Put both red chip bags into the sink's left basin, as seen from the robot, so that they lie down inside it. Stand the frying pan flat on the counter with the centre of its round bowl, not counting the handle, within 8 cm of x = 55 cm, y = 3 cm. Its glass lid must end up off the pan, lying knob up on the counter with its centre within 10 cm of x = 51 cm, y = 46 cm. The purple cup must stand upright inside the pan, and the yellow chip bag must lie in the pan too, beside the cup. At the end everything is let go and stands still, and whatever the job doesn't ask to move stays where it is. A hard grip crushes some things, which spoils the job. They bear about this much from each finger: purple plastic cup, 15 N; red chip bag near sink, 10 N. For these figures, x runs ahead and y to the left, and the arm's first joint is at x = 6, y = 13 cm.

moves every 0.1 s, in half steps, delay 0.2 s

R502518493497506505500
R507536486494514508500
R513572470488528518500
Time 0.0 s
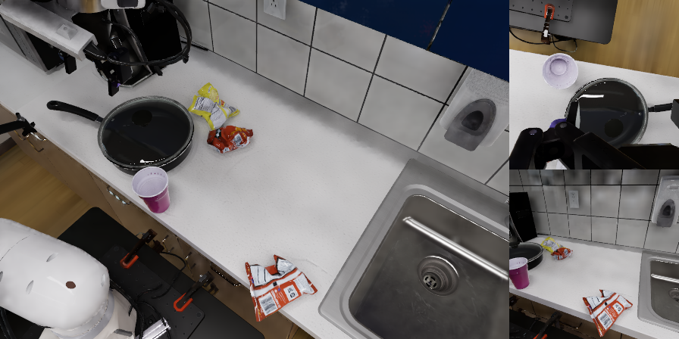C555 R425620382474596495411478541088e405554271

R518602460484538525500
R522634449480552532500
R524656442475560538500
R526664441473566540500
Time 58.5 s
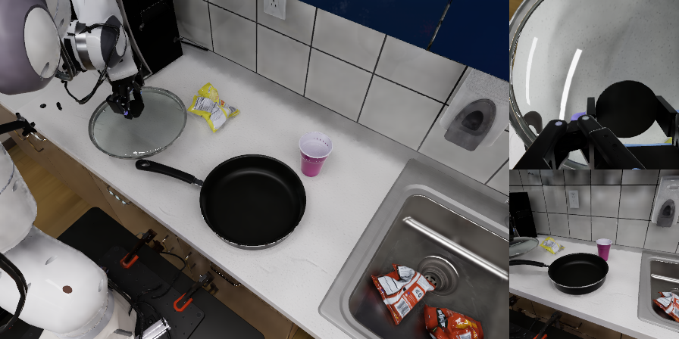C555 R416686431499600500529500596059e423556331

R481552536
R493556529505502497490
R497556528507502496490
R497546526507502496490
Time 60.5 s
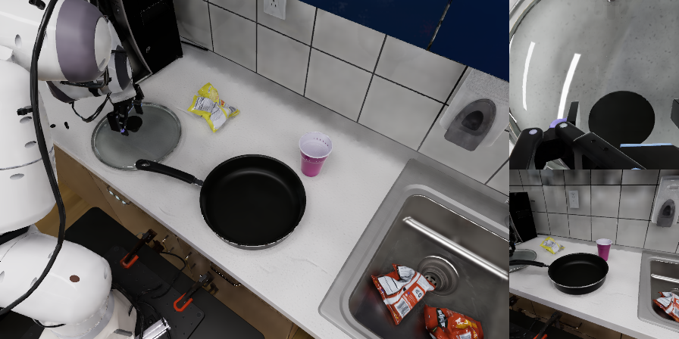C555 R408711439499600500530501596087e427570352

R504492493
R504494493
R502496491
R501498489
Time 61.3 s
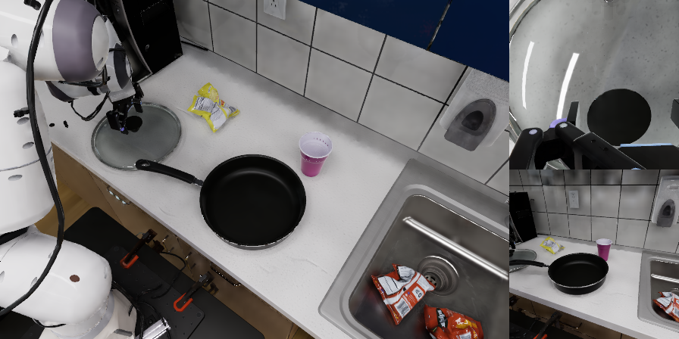C555 R408710439500600500530500596087e427569351

hold
hold
hold
R501478502
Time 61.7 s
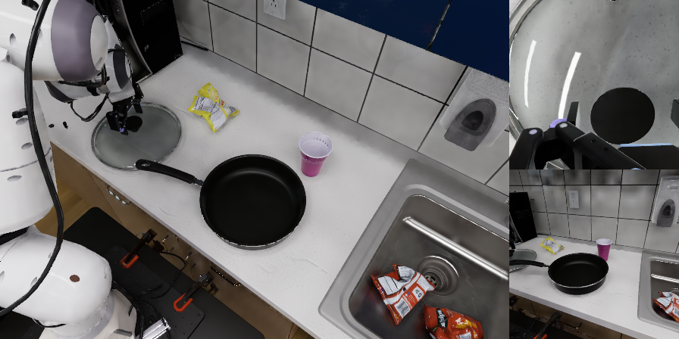C555 R408710438500600500529500596087e426568350

R503456503
R521428509500504500500
R540408512498506501500
R581416526497512503500
R618434541497514505500
R647460556495516505500
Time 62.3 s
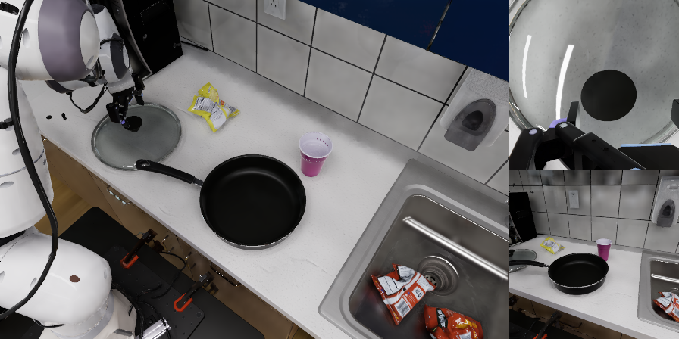C555 R412701440502600502532498595087e426566347

R660482565496518507500
R660494571496518509500
R655504577496518509500
R640508577497518511500
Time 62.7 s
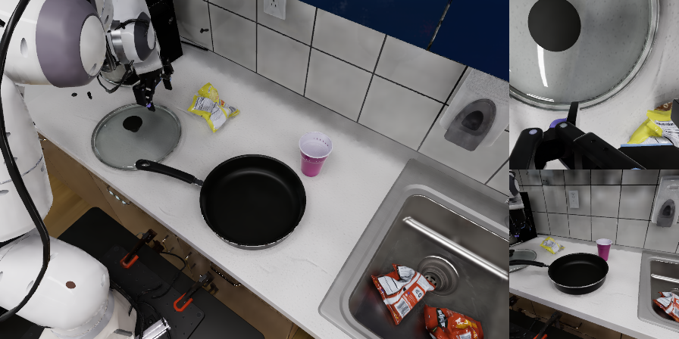C555 R436692446504600502542496591087e430564344

R628510576497516511500
R597514567497512511500
R571514558497508511500
R536518542497502511500
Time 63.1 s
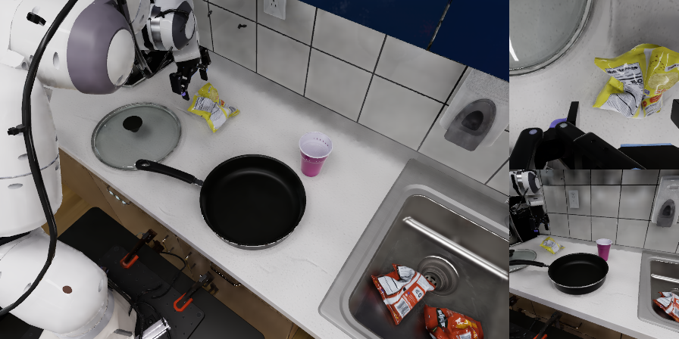C555 R460690454505600502552496585087e437569349

R510518530497498511500
R497518521497496511500
R494516516497496511500
R491514513497496511500
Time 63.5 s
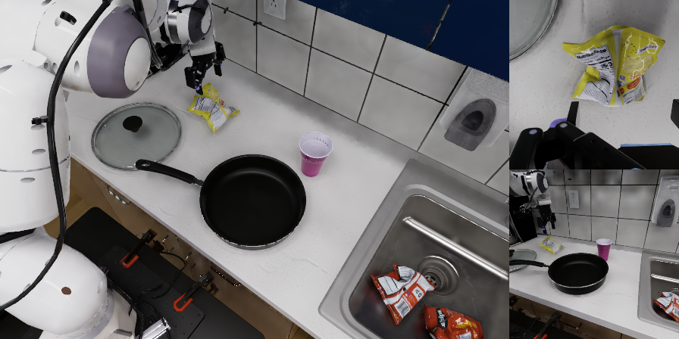C555 R467690459504600501555496584087e440574352

R491514513497496511500
R493514512498498509500
R496510509
R497506505
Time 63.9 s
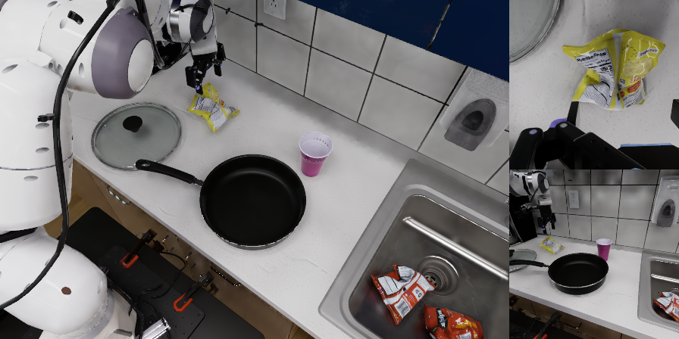C555 R467690460502600500554499584087e441575353

hold
hold
R501496498
R501496496
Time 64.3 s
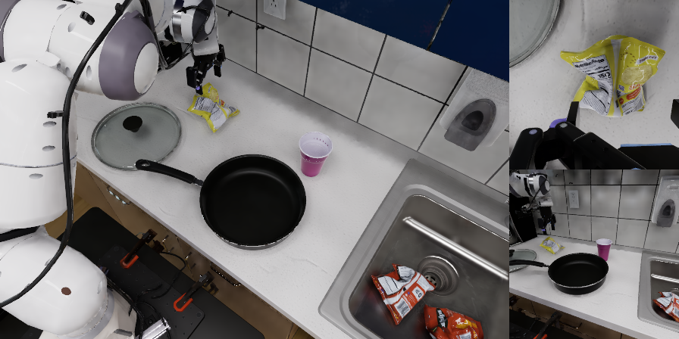C555 R466692461500600500554500584087e442577355

R501498496
R499498496
R499498496
R499498496
R499498496
R499498496
R503522495
R507546494
R509574494
R514598498
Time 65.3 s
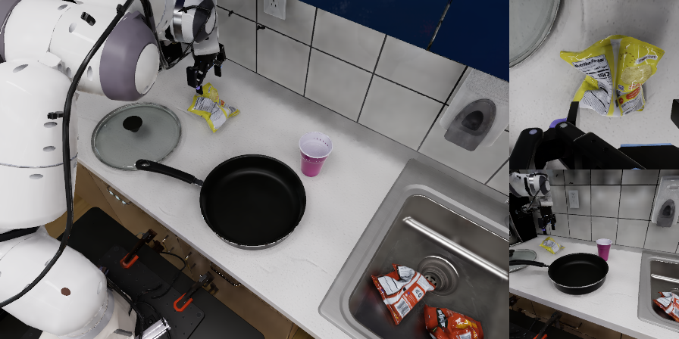C555 R466692461499600500554501584087e442577355

R514608505
R513608509505500497500
R511592511505498495500
R510576514505498495500
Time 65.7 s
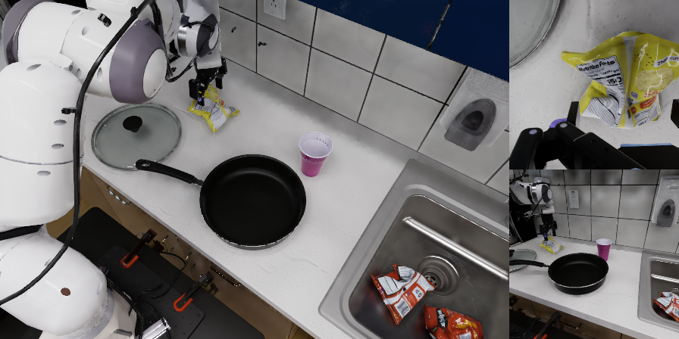C555 R466704459498600498554503584087e444581357

R510548516504498493500
R511526518504498493500
R513512519504498493460
R513506519506498492460
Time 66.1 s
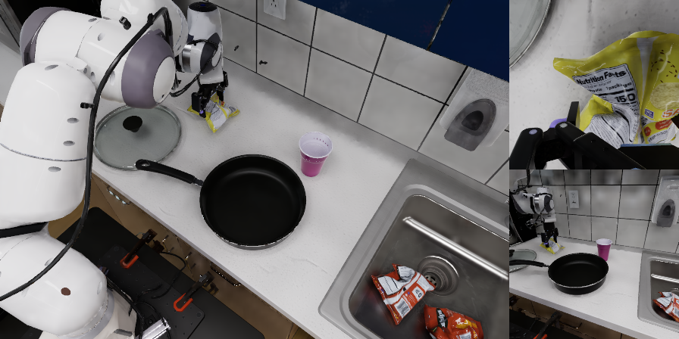C555 R466714458496600498555504584087e445586360

R513508517504498493460
R512510515504498493460
R510510514504498493460
R507510511503498495460
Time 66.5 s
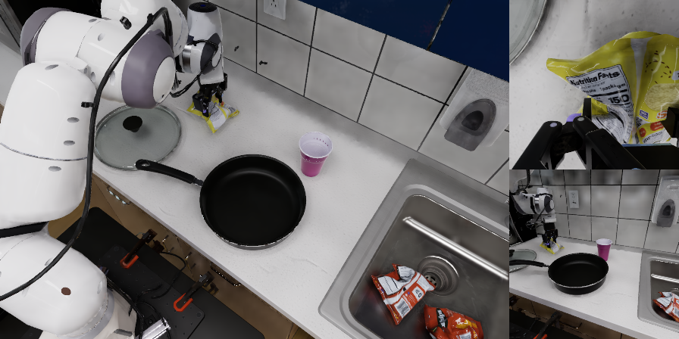C555 R467714459497600499555503584061e445586361

R504508507501498496460
R503508503499500498461
R502508501499500498461
R502508499500502500461
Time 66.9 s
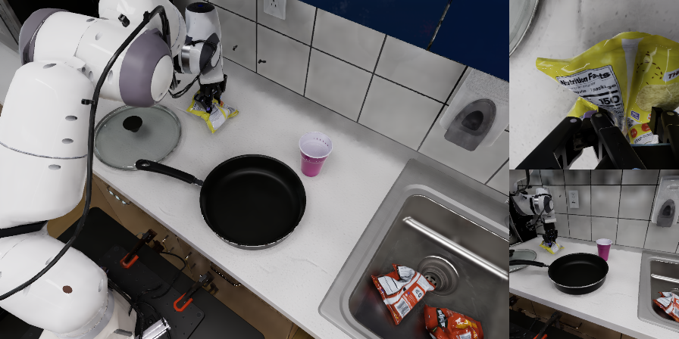C555 R467714460500600500554500584040e444587361

R501508498
R501508498
R501506498
R501506498
R501504498
hold
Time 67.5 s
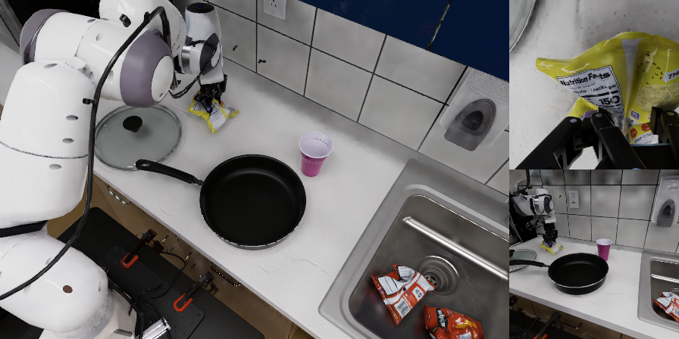C555 R468715460500600500554500584040e444587362

hold
R501476498
R501452496
R506416482
R508382467
R516366421
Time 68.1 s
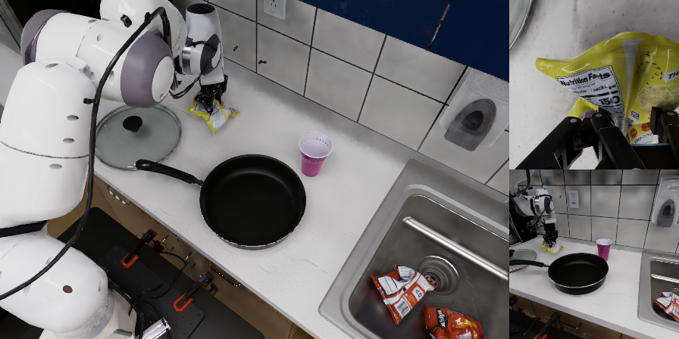C555 R468715461500600501554499584040e444586361

R520366373
R527396321495498503490
R528424288495498505490
R527446274498498507490
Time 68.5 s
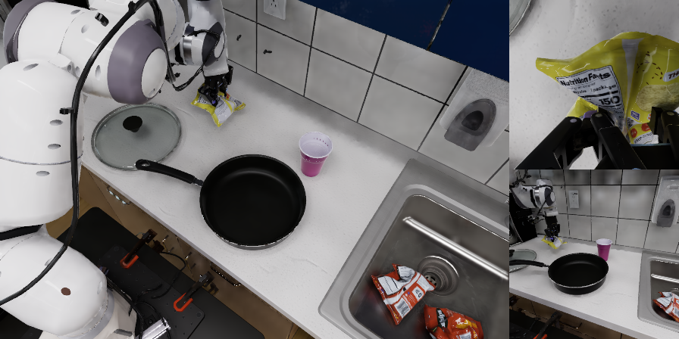C555 R474703455502600502555497583040e444578355

R526456272502498506490
R525460274
R521458277
R522458285503498503490
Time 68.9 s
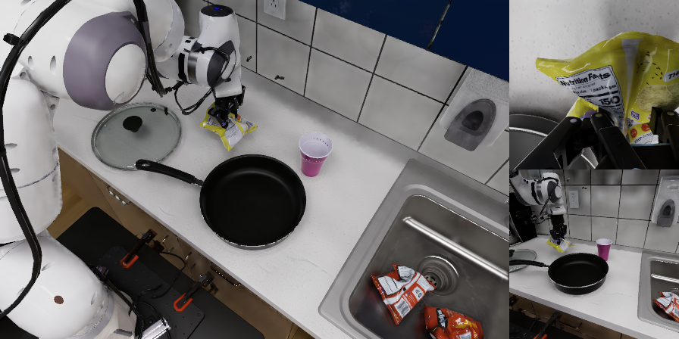C555 R484699427502600498556500583040e443565340

R519458292
R512476327505498503490
R502494359507498502490
R490524409507498502490
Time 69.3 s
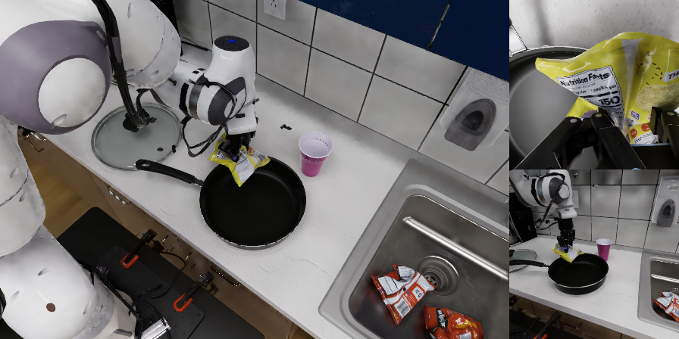C555 R492698397501600497557502582040e440557326

R482546447507498502490
R479558477505498503490
R483564490505498503490
R489556497
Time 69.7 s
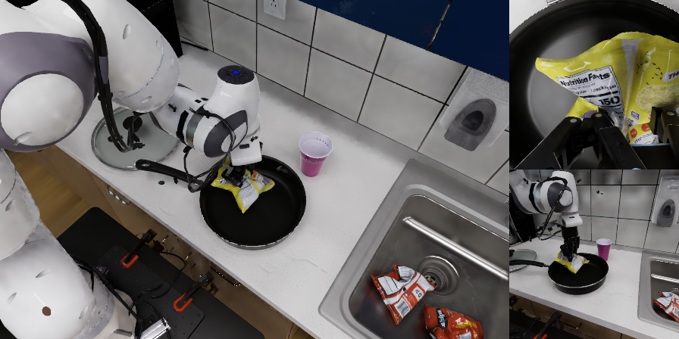C555 R494703382502600498557500582040e440555322

R491548498
R493524498
R496504501
R499490502
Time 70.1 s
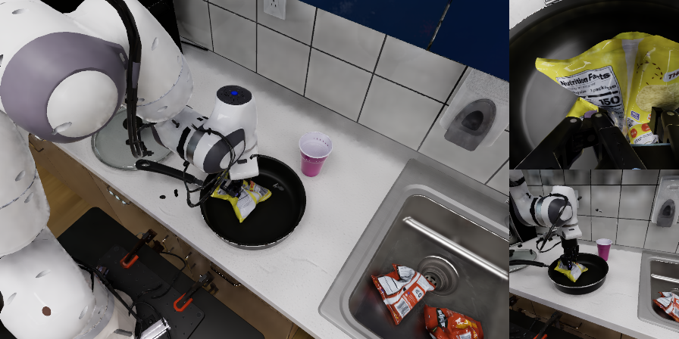C555 R492713381501600499557500582040e445559327

R499488502
R499488502502496501540
R499488502502496501540
R498488501502498501540
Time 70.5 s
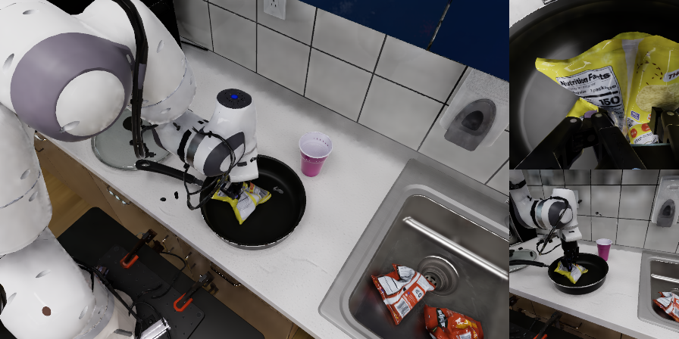C555 R492715381501600499557500582040e446559328

R496490501501500502540
R496490501501500502531
R496490499500500500523
R496492499500500500514
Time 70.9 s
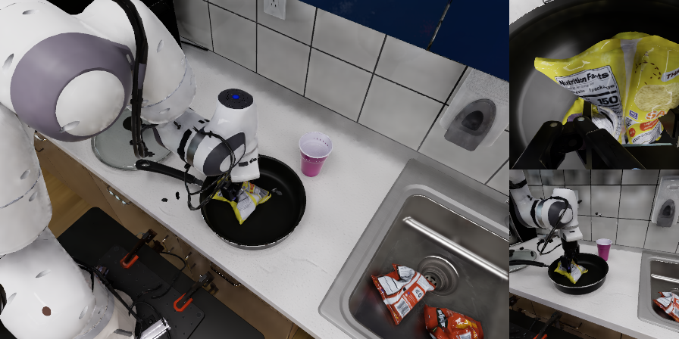C555 R492714382500600500556500583069e445559328

R493494498498500501505
R493496496
R492500494
R494500491
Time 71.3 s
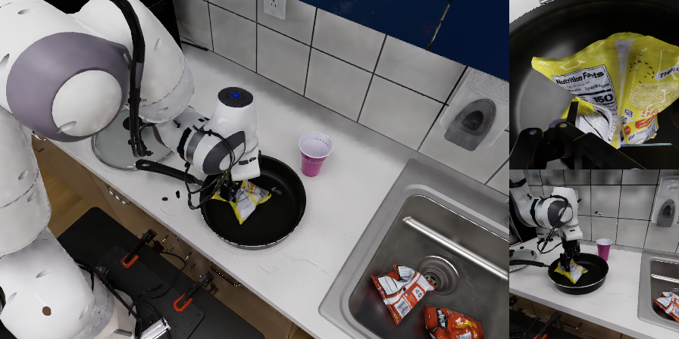C555 R493713383501600501556499583088e445559327

R496500493
R498500494
hold
hold
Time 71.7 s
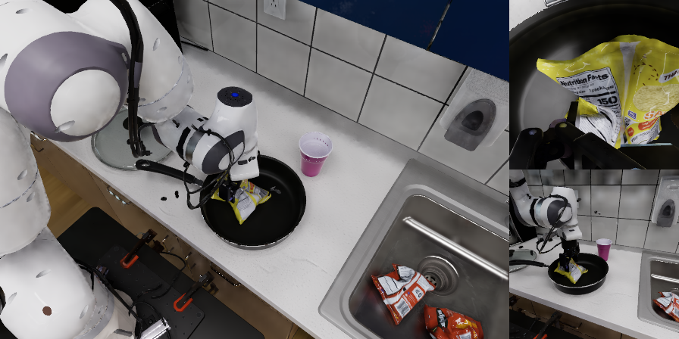C555 R492713382500600500556500583088e445559327

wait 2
R500478500
R500456500
R509422502503500503500
R513394503505502505500
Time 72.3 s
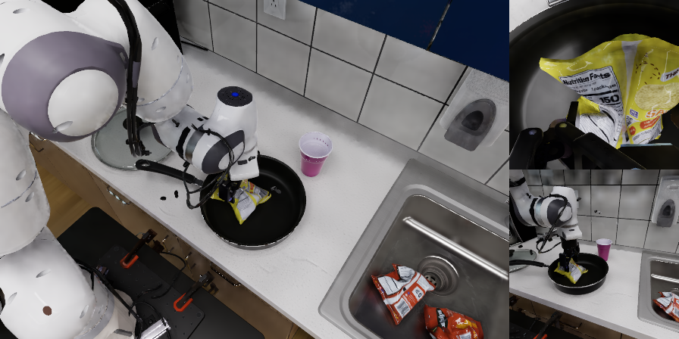C555 R492712382500600499556501583088e444558326

R532380504514502513500
R551378505519502518500
R587396508529504532500
R617416512537506540500
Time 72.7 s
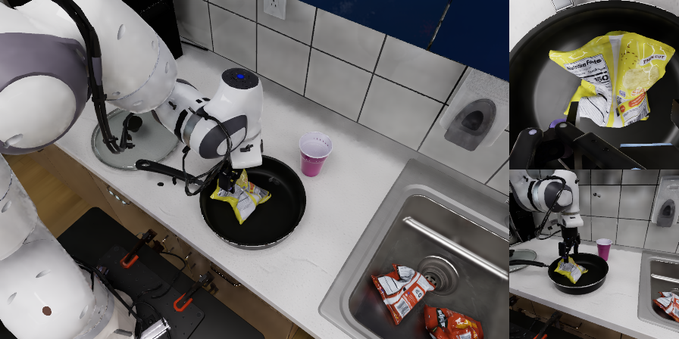C555 R493699382496600502558501581088e438554319

R645448517544506548500
R663476523547508552500
R679506529549508553500
R689530535550508555500
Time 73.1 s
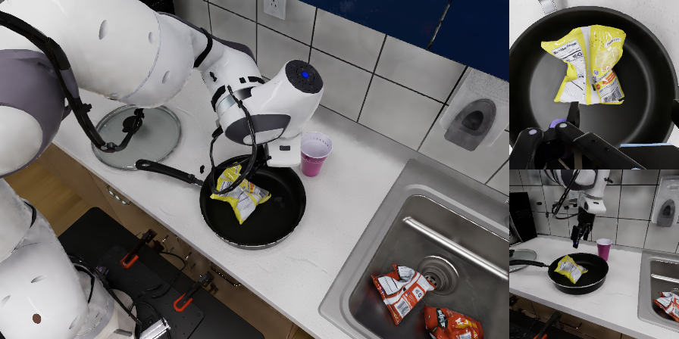C555 R506682382476595521563498578088e440554314

R700554538548508556500
R707568538547508554500
R696576535543506546500
R682576532540506541500
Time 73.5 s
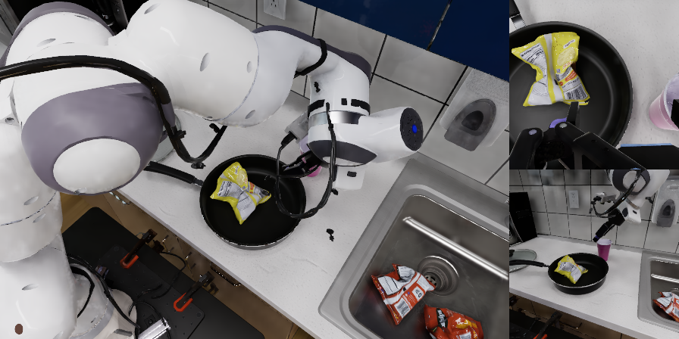C555 R528679384454576545569499573088e462566318

R651564530531504531500
R625550527525504522500
R590536518514504515500
R559526511508504508500
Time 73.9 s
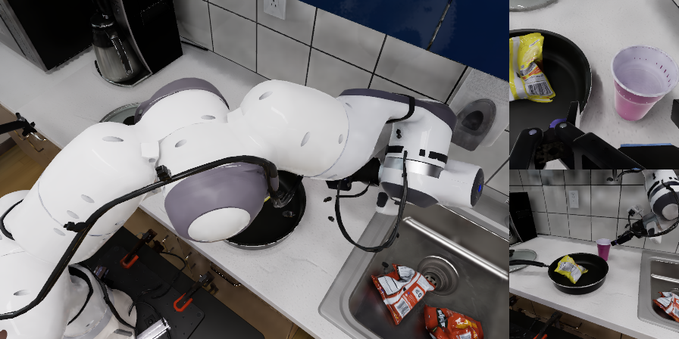C555 R548686387441556559571500571088e486590318

R541522506505504505500
R530518502503506503500
R524520498501506504500
R521522494501506504500
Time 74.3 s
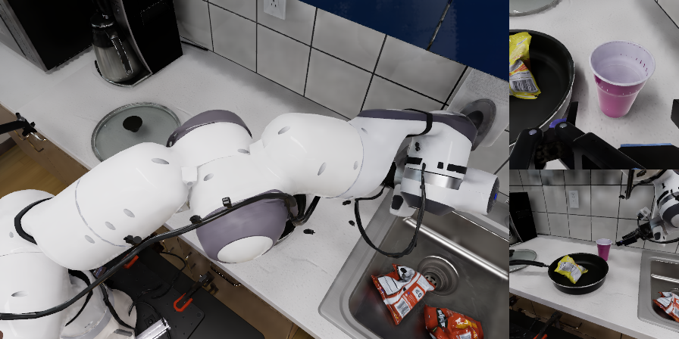C555 R555687390439551560570500571088e492603318

R519522493503506503500
R513518494
R507510496
hold
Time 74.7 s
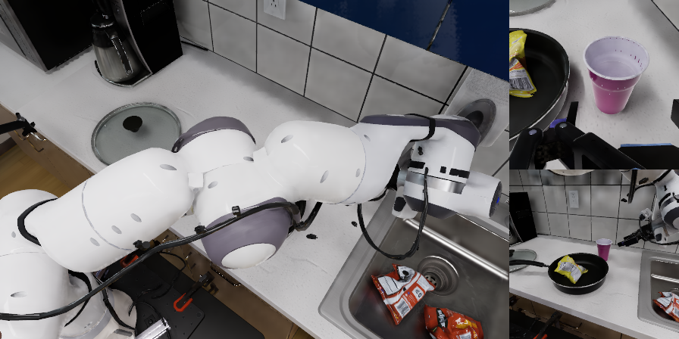C555 R557689389440550562572500570088e493606317

R499496504
R497494505
R497496503
R496498499
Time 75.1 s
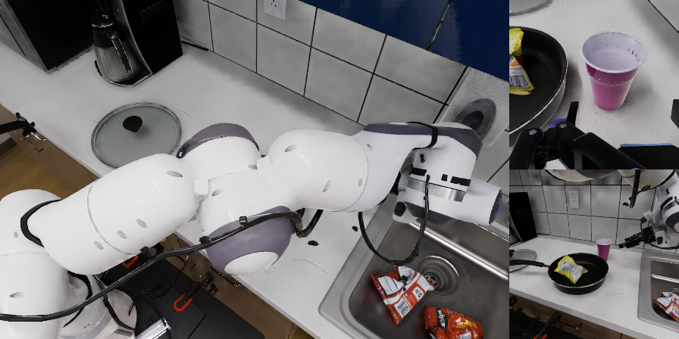C555 R558690389440549563573500569088e494608316

R495500497
R495500497
R495500497
R495500497
R495500497
R497500497
R497500497
R497500497
R497498497
hold
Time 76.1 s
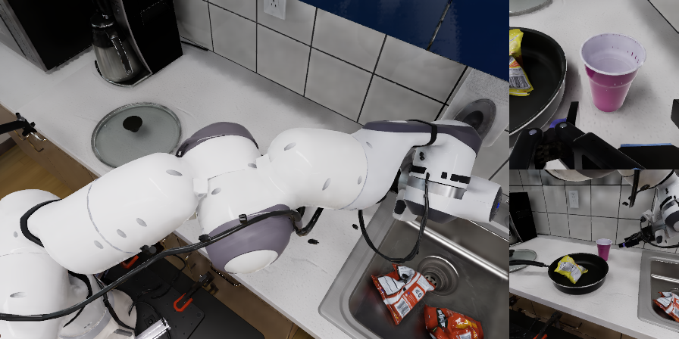C555 R558690389440550563572500569088e494608316

hold
hold
hold
hold
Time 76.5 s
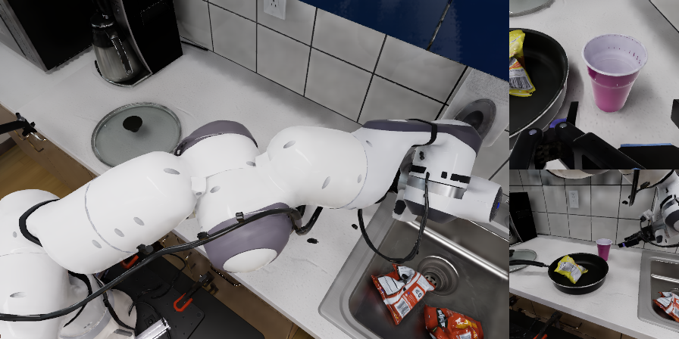C555 R557690389440550563572500569088e494607316

R502504501
R488514518
R475526531
R460538550
R452546560
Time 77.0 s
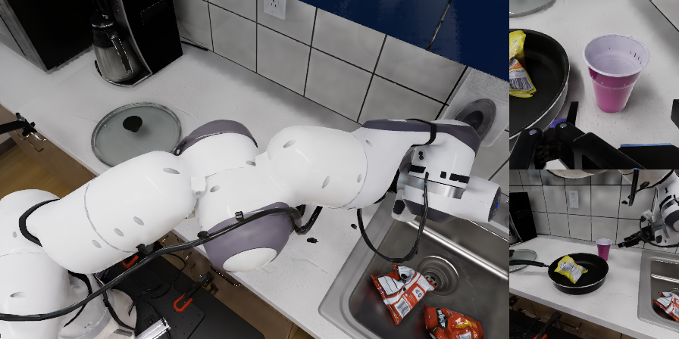C555 R556690390439549562572501569088e493606317

R450546561
R451542558
R459532548
R467524540
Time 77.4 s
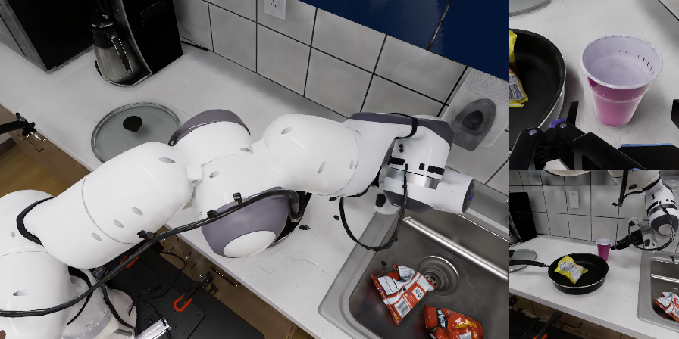C555 R549697398439550562572502570088e492605321

R474520534
R479516530
R479516530
R480518532
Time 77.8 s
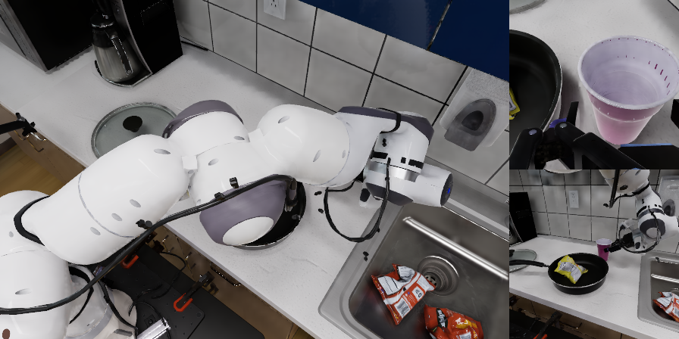C555 R543702403439550561572502570088e490604324

R486512526
R495506520
R502500514503502497495
R505498511503502497495
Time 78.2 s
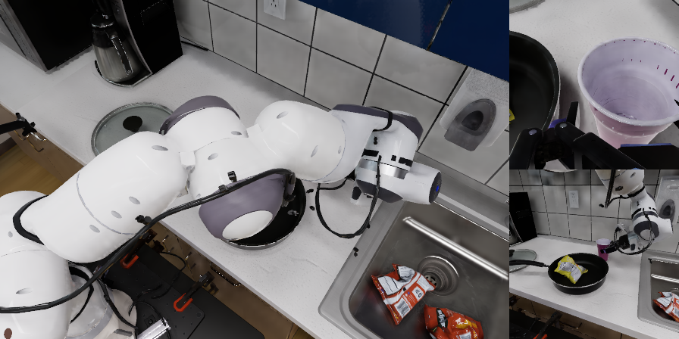C555 R540704406439550561572502570088e490603326

R507498511
R505498509
R505498509
R503498505
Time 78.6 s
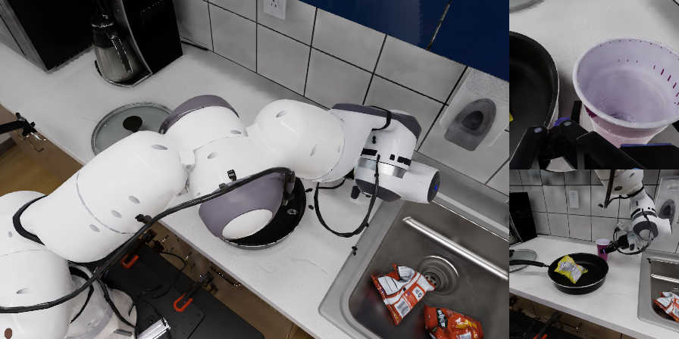C555 R540705407439550562572502570083e489603326

hold
hold
hold
hold
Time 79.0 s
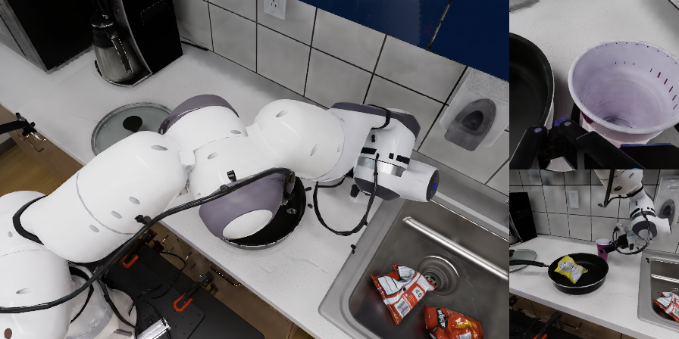C555 R540704408440550562572500569083e489603326

hold
hold
hold
hold
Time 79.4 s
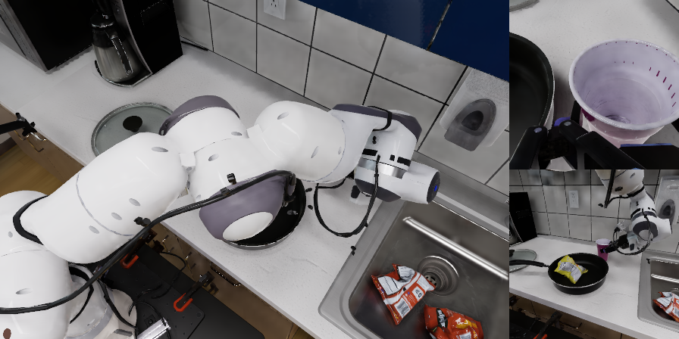C555 R540704408440550563572500569083e489603325

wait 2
R500486500
R498470501
R498442501
R498418499
R495394497
R490376494
R488382493497500505500
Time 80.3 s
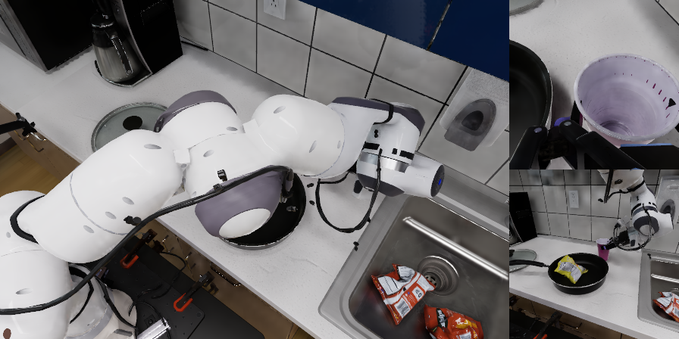C555 R542698408441550563572498569083e488599325

R485394490495500505500
R484430488496500507500
R486464487496498507500
R488488487496498507500
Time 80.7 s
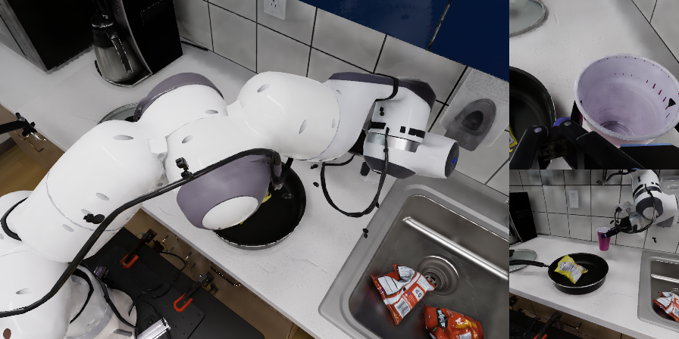C555 R542681409442551564572497569083e485591323

R491498488496498507500
R491500488496498507500
R493496489496498507500
R497496490497498505500
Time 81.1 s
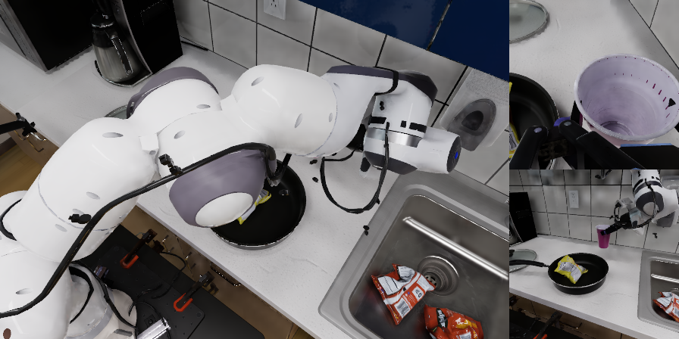C555 R541679409442551563572497569083e483589323

R500498494
hold
hold
hold
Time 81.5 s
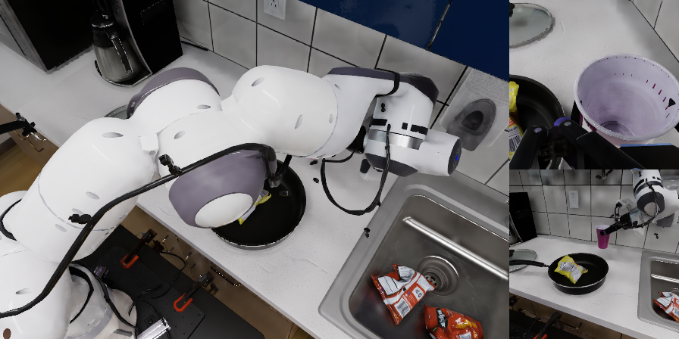C555 R540678408440550563572500569083e483589323

hold
hold
hold
R500504500
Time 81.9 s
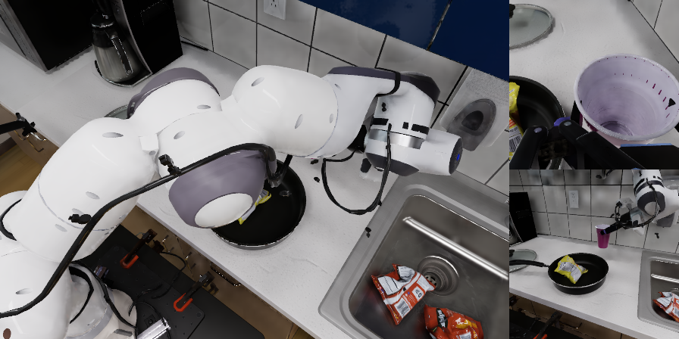C555 R540678408440549563572500569083e483589323

R500506500
R501504502
R501504502
hold
